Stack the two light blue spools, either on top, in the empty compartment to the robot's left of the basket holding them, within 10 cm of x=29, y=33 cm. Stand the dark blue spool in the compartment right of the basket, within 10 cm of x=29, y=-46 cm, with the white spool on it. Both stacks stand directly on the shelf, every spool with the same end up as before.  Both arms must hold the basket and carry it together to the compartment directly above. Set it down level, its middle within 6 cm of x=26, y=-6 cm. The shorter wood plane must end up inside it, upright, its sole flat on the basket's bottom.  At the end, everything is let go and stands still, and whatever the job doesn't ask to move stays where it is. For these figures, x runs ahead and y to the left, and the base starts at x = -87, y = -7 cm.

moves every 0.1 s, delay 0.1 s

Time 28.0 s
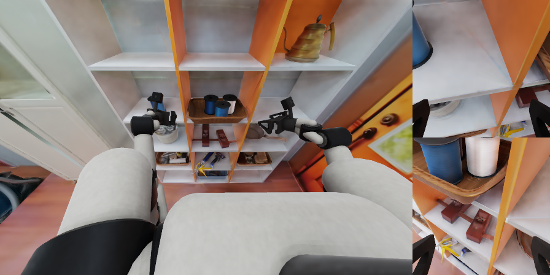C546 R572588368448537577583500556089e599596248 L454590379522546586597500476089e455603266

L561493501500523500500e481489506
L561491502501522500500e482487510
L556489504501521501500
L557491502501520501500
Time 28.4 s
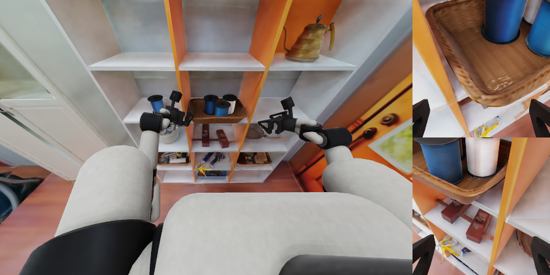C546 R572588368448537577583500556089e599596248 L475589379544547577587499451089e450601267

L560491499501521500500
L561493493501501500500
L557496490501480500500
L555494486501474498500
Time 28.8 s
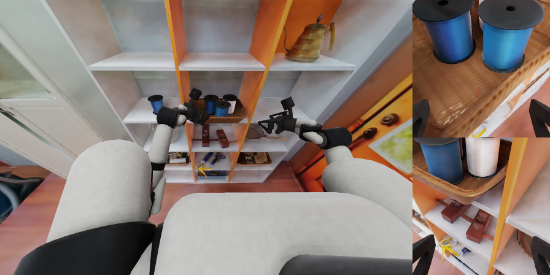C546 R574585367448537577583500556089e600593248 L504584378546547575585503447089e459597273

L545497487500475497500
L530497492500481498500
L523500493499487498500
L507500498500492500500
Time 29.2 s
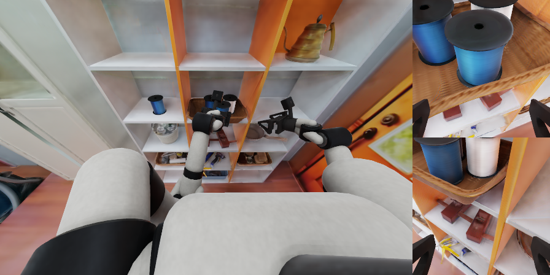C546 R574585367448537577583500556089e600593248 L517584374524546585596501472089e482601271

L505499499
L500498501
L499498501
L499498501
L499498501
hold
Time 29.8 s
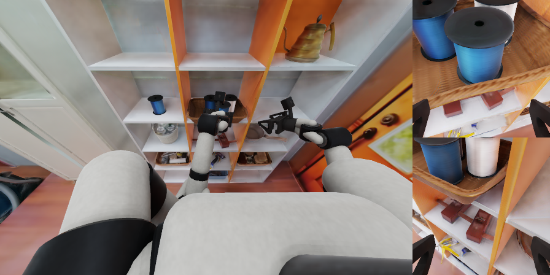C546 R574585367448537577583500556089e600593248 L519584374523547585596500473089e485601270

hold
hold
L503499512499500500500
L506499523
L511501537498501500500
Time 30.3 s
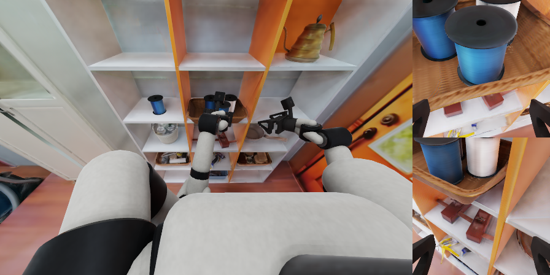C546 R574585367448537577583500556089e600593248 L519586376522548585597500474089e487600271

L515499545499501499500
L514503540
L513504531
L509505524
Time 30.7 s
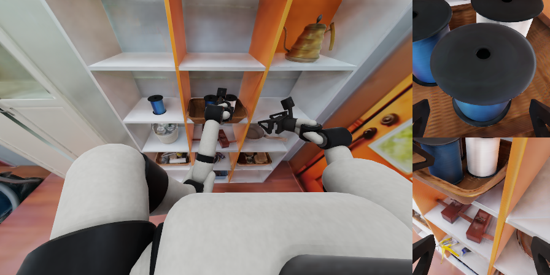C546 R574585367448537577583500556089e600593248 L523589392522550584597500475089e491595281

L507505520
L506501516e509491508
L505501513e509492506
L504499509
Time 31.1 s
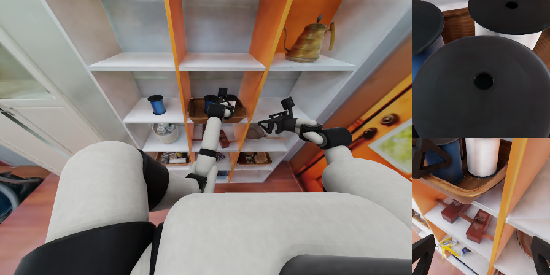C546 R574585367448537577583500556089e600593248 L525592399522549584597500474089e493592284

L503500506
L502499503500501500471
L501499502500501500471
L500499501500501501478
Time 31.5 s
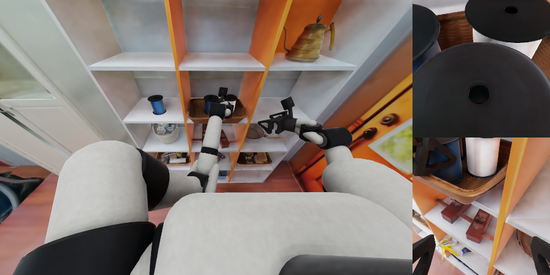C546 R574585367448537577583500556089e600593248 L526592401523549584597499474083e494590285

L500499501500501501478
L501498500500501500478
L501498500
hold
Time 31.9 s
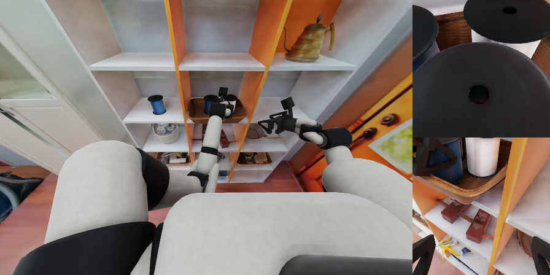C546 R574585367448537577583500556089e600593248 L526592401523549584596499473083e494590286

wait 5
L500491499
L499483498
L499475498
L501473497
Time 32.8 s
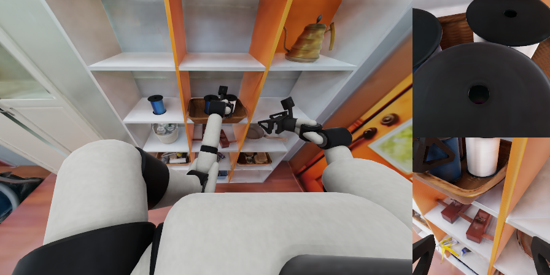C546 R574585367448537577583500556089e600593248 L525589401523550583596500474083e494590287

Re506494500 L500471495
Re507493499 L500466494
L496468491501503499490
L492473487501506499490
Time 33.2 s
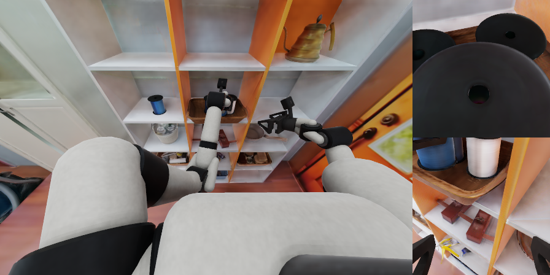C546 R574585367448537577583499556089e601592248 L523578398524550583596499473083e491588289

L481485483501510500490
L473495479500512501490
L464500478500512501490
Re508493499 L465499476500513501490
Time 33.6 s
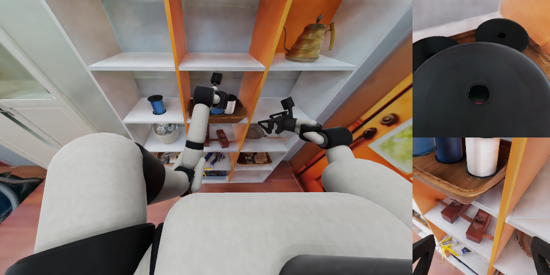C546 R574585367448537577583500556089e602591248 L514573390538549578590498457083e478590288

Re508492499 L463498476500513501490
L460498477500513501490
L456499481500507501490
L454500485
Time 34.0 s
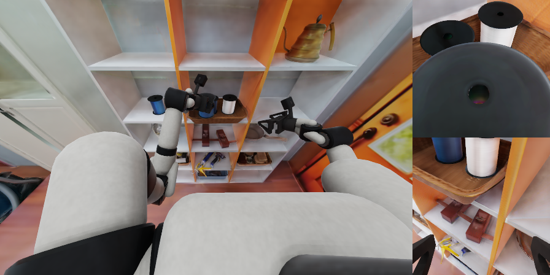C546 R574585367448537577583499556089e603590247 L500572383548549572583499445083e460591284

L455502487
L452503488e464496479
Re508492499 L450503492e465493479
Re508492499 L449503496
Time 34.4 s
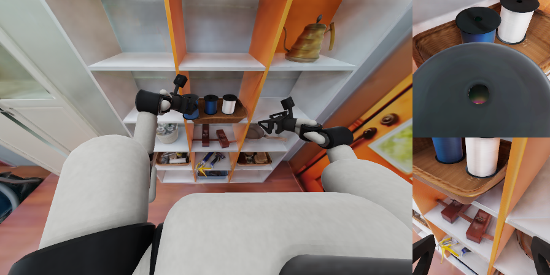C546 R574585367448537577583500556089e604590247 L480571378549549572583499444083e447590277

R491500505 L454507504499493501490
R481498510499501500500 L459511510499485501490
R465495517 L463513519500480500490
R459490522500501498500 L461513525500478499490
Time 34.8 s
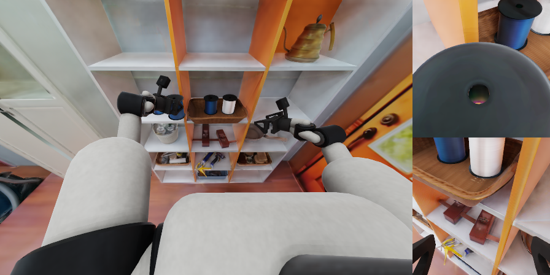C546 R567587371449539577584501555089e603589253 L460573382536549579591501458083e443589275

R449489525500501498500 L464514527500479499490
R449489528500503498500 L470508528501481500490
R446490527501507500500e473500543 L480506534502483500490e521495522
R447490527503512500500e460506539 L489508540501484500490
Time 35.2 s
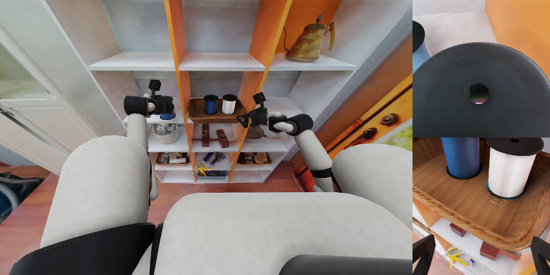C546 R545586380453541578586501551089e595590268 L445580393511550586599501487083e452590280

R445493524503513500500 L499510536501488499490
R444494523502513501500 L502508532502490500490
R450494521502512502500e436510523 L502515521501494500490
R455494519502511501500e437507516 L503523512
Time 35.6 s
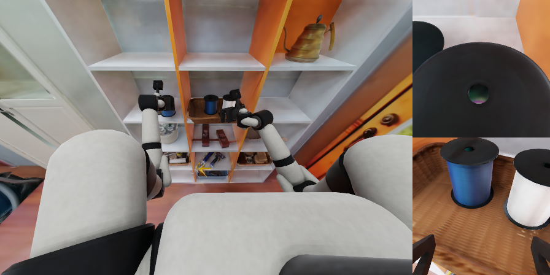C546 R523585389468539587594499535089e576593279 L444586405500550586600499500083e459588287

R467496513501508502500 L501524504
R474501507500505501500 L501523500
R492499505501504500500 L502516499
R498500501e491502498 L502507500
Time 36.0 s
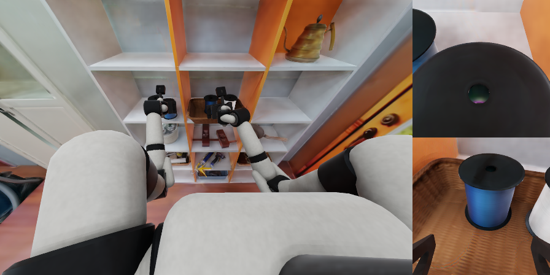C546 R514585393475538589596500527089e561594283 L444592407500550587600499500083e461589287

R501498500e495502497 L501502500
R499500498 L501502500
L501502500
L501502500
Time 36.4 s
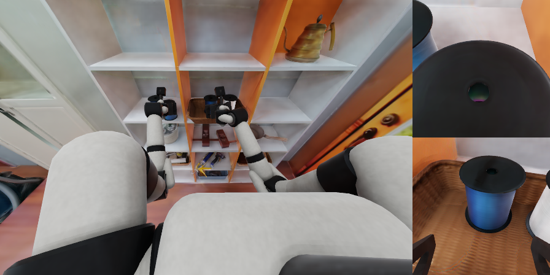C546 R513584394476537590597499526089e559594283 L444594406500550587600499501082e461590286

L501502500
hold
hold
hold
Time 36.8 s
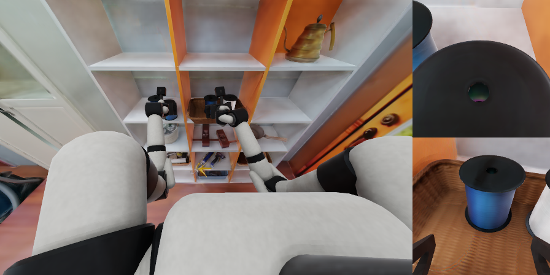C546 R513585393476537590597499526089e558594283 L444594407499550587600500501082e461590286

hold
R498501511499504500500 L501500500500500500514
R496502522498509500500 L501500500500500500509
R494505537497512500500 L500504500507500500508
R492502545498514500500 L498506501513499500500
